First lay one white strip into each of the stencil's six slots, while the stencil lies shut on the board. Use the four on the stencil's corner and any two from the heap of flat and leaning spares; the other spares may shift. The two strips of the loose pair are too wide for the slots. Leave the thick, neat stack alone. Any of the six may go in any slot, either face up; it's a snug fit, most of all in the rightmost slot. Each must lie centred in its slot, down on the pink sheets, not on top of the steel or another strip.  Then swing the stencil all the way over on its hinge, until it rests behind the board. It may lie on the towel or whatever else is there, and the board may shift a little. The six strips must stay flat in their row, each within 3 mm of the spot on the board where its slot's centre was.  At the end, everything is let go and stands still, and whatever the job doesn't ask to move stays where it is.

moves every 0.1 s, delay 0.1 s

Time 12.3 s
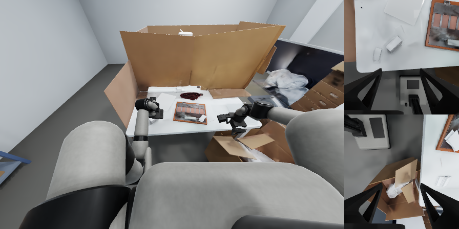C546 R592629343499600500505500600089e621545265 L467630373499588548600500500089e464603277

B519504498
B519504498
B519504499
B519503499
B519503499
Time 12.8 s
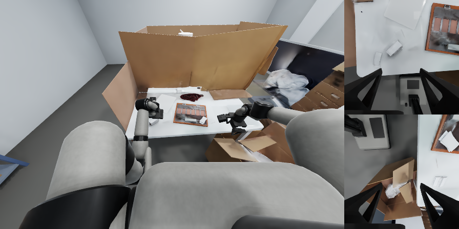C547 R591631342499600500505500600089e620547265 L466632372499588548600500501089e464604276

B519503499
B519504499
B519504499
B519504498
B519503498
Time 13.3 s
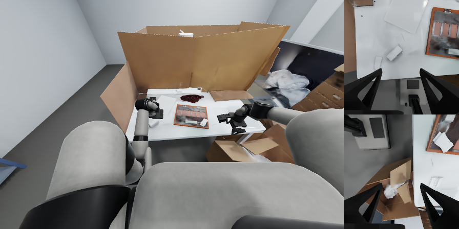C546 R592629341499600500504500600089e621545263 L466630370499588548600500501089e465603274

B518503499
B518503499
B518504499
B519504499
B519504498
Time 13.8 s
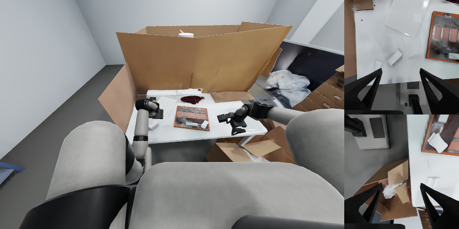C546 R588631345499600500505500600089e617547267 L463632375500588548600500500089e460605279

B519503498
B519503499
B519503499
B519504499
B519504499
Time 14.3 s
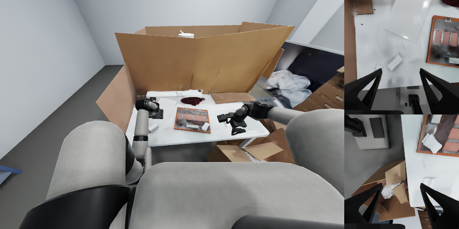C546 R593627340499600500505500600089e622543262 L468628369499588548600500501089e466601274

B519504499
B519503499
B519503498
B519503498
B519504499
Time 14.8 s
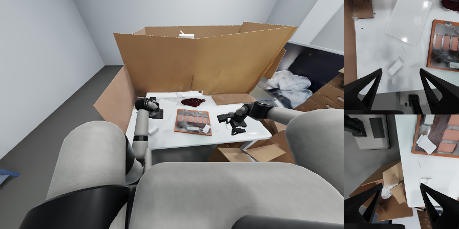C546 R588629340499600500505500600089e617545262 L463630370499588548600500500089e460603274

B519504499
B519504499
B518503499
B518503498
B518503498
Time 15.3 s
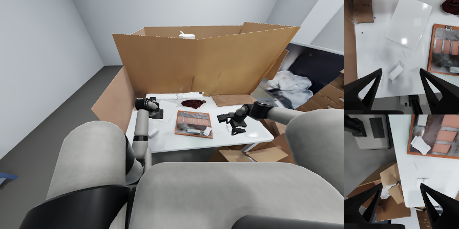C546 R591632338499600500507500600089e618548260 L466633370500588548600500499089e462606275

B519504499
B519504499
B519504499
B519503499
B519503499
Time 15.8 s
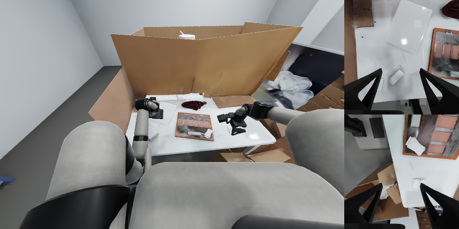C546 R591629342499600500506500600089e619545264 L466630373500588548600500499089e463603278

B519503498
B519504498
B519504499
B519504499
B519503499
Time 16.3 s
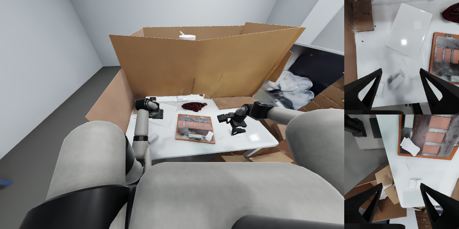C547 R592630341499600500505500600089e621546263 L467631371499588548600500500089e465603275

B519503499
B518503499
B518504499
B518504498
B519504498
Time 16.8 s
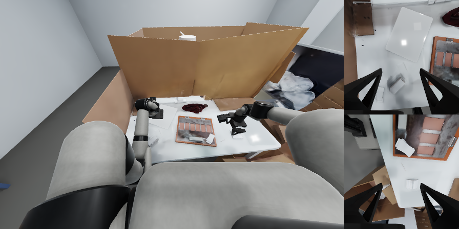C546 R590629339499600500505500600089e619545262 L465630369499588548600500500089e463603274

B519503499
B519503499
B519503499
B519504499
B519504499
